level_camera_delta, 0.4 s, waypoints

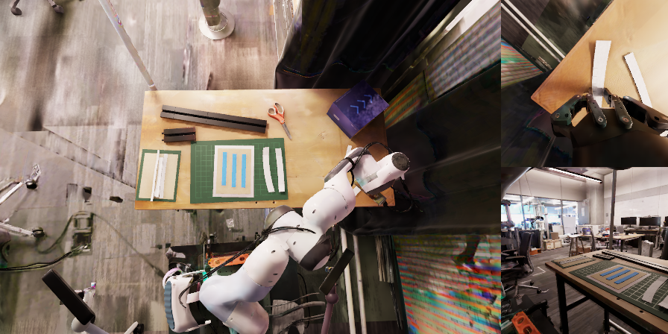R 524 1295 241, -2 100 -2, -71 0 70, 26. Camera 1308, 0 97 24, 100 0 0

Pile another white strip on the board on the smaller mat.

R466458503500497500474
